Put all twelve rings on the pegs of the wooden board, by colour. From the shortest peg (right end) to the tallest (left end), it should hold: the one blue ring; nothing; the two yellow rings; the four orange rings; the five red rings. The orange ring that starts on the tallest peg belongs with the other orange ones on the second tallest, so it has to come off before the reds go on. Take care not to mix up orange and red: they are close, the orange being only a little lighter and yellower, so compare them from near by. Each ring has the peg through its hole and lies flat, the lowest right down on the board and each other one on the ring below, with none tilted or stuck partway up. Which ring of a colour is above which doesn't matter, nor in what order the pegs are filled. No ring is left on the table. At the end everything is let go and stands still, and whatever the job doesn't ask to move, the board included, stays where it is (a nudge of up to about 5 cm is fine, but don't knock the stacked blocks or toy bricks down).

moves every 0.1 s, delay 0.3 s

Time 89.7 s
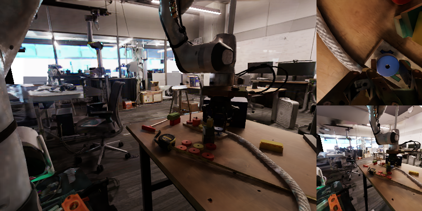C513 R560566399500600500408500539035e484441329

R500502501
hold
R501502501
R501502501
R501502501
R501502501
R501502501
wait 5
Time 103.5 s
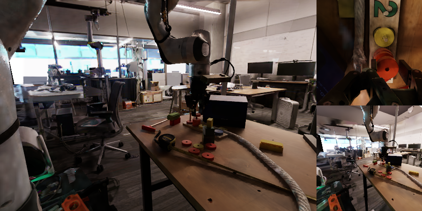C513 R545557424500600500415500447035e480443336

hold
R500501500
R500502500
hold
R500502500
hold
R500502500
R500502500
R500502500
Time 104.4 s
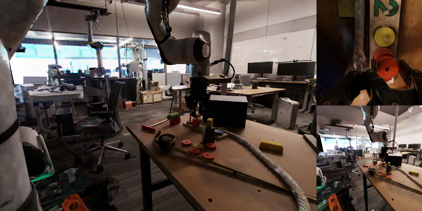C513 R544558425499600500415499447035e480444336

R501502501
R501502501
R501503501
R501503501
R501502501
R501502501
R501502502
R501501502
R501501502
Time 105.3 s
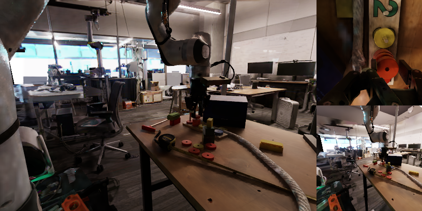C513 R544559424499600499415499447035e480444337

R501501501
R502501501
R501501501
hold
R500502500
R500503499
R500504499
R499504499
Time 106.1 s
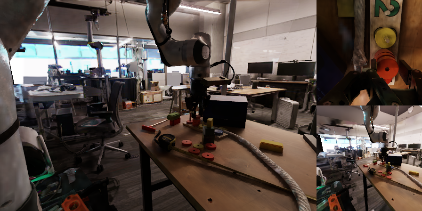C513 R545560425499600500415499447035e480444337

R499503499
R499502498
R499501498499499500514
R499501498499499500512
R499500498499499500512
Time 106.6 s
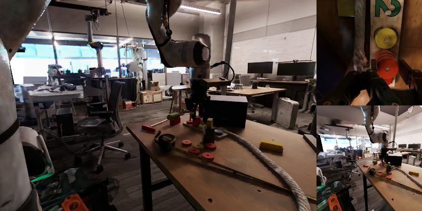C513 R545561425499600500415500447035e481445337

R500500498500499500507
R498487493
R496474487
R494463483
R491455479499498500500
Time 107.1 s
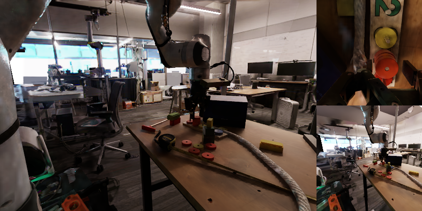C513 R545561425499600500415500447047e480444337

R481464463499494501500
R473475449498490501500
R464493433498485502500
R459505424499483502500
R457518421501482501500
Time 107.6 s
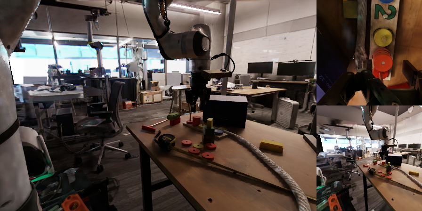C513 R545552422501600501417502444047e477440333

R455527420501482500500
R458532429502485500500
R462533439502487500500
R471527456502490500500
R478520470502493500500
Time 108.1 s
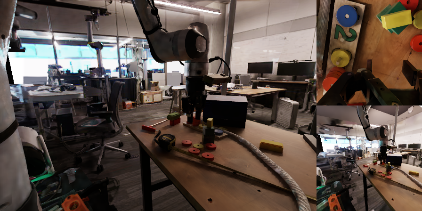C513 R535558398500600498431499428047e470430322

R486510484502496500500
R491502492
R494496497
R496494498
R496494498
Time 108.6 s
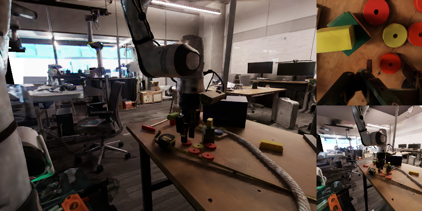C513 R527570384499600498438498421047e468428318

R496494498
R496494498
R497495498
R498496498
R499498499
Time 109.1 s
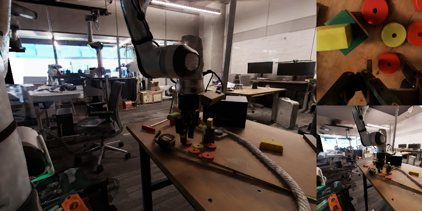C513 R526570384499600499439499421047e468428318

hold
hold
R500502501
R500502501
R501502501
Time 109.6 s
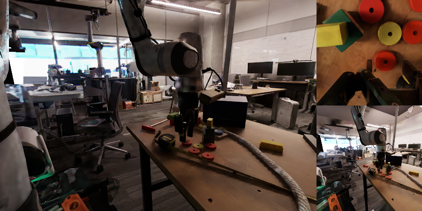C513 R526568383500600500439500421047e467427316

R501502502
R501502502
R501502502
R501502501
R501507501
R501512501
R501514501
R500515501
R501511501
R501507500
R502503500
R502501500
R502501500
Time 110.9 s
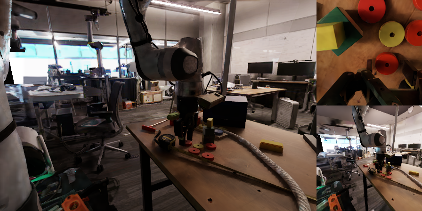C513 R525572384499600501439500421047e469428318

R502501500
R502501500
R502501500
R502501500
R502501500
R502501500
R502500500
R502500501
R502500501
R501500501499500499460
R500500501499500500460
R499500501500501500460
R499500501500501500464
R499500500500501500464
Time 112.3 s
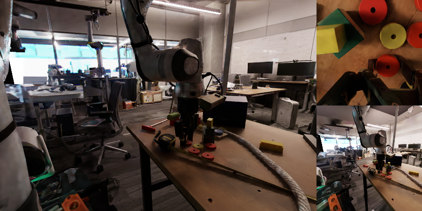C513 R526572384500600500440500420040e469428318

R499500500500501500464
hold
hold
hold
hold
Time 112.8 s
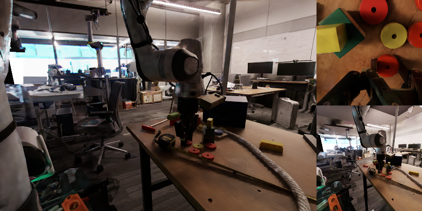C513 R526572384500600500439500421035e469428318

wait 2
R497485497
R494470494
R497449504
R498431514
R505432540
R510441562
R515465581
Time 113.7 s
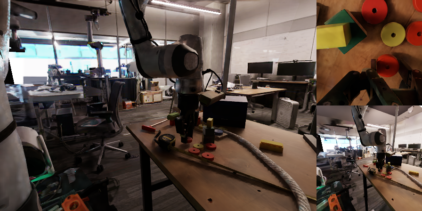C513 R527567385501600500439500421035e467427317

R520487591499501503490
R523503591498501504490
R526512587498501504490
R525513574498501503490
R522510562498501503490
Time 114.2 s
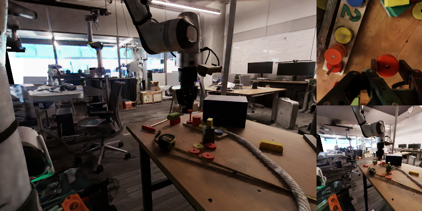C513 R530548408503600502439503421035e466428320

R517510544
R512511531
R508510517
R504508508
R502504503
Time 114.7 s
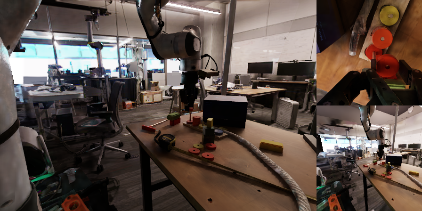C513 R537552431501600501438502421035e477441336

hold
R500498500
R500497500
R499497500
R499497499
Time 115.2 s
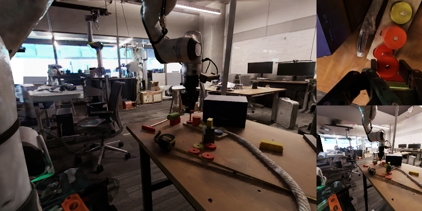C513 R538556435501600501438501422035e479446339

R499497499
R499498500
hold
hold
hold
hold
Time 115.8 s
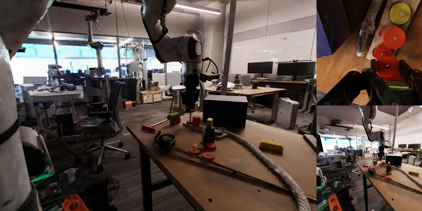C513 R538555435500600500438500422035e480446339

hold
hold
hold
hold
hold
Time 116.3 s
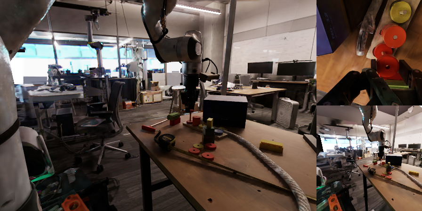C513 R538555435500600500438499422035e480446340

hold
hold
R501500499
R502500499
R502500499
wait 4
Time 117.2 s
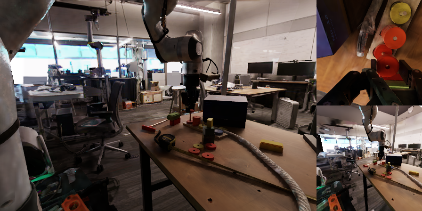C513 R539555435499600500438499422035e480446339

R501501500
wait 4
R500502500
hold
R500502500
hold
R501502501
R501502501
R501502501
R501502501
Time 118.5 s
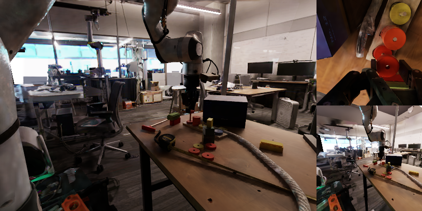C513 R539556434499600499438499422035e480447340

R501502501
R501502501
R501502502
R501502502
R501502502
R501502502
R501502502
R502502502
R501502502
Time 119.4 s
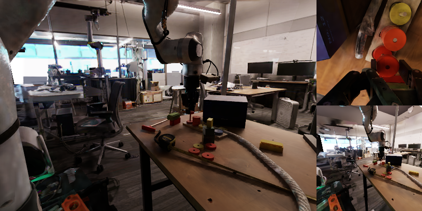C513 R538557434499600499438499422035e481447340

hold
hold
hold
R499504498
R498507497
R498515496
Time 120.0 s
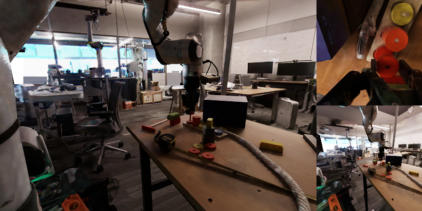C513 R539558435499600500438499422035e481447340

R497522495
R497524495
R497523495
R497516495
R497509495
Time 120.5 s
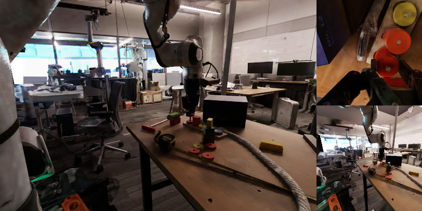C513 R539561435499600500438500422035e482449341

R497503495
R497500495
R497500495
R497500495
R497500495
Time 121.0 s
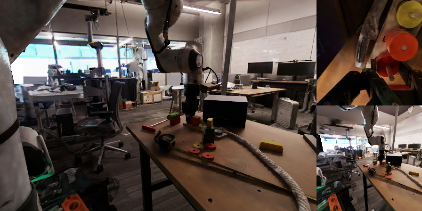C513 R539567435499600500438500422035e483451342

R497500495
R497500495
R497500495
R497500495
R498500496
R498500498
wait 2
